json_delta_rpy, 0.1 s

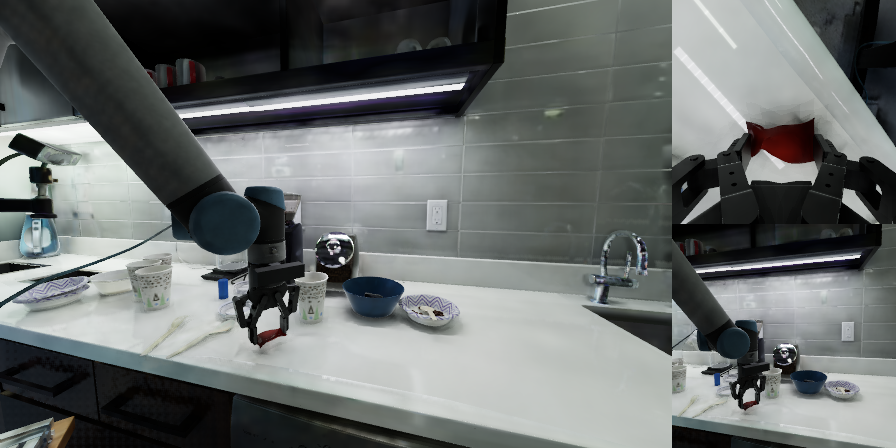R 429 162 36, 0 0 -100, -100 -9 0, 54. Camera 307 -313 310, 52 85 -10, 85 -52 0

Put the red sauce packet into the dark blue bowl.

{"arm": {"position": {"x": 14.6, "y": -8.3, "z": 15.4}, "rotation": {"roll": 0.0, "pitch": 0.0, "yaw": 2.0}}}
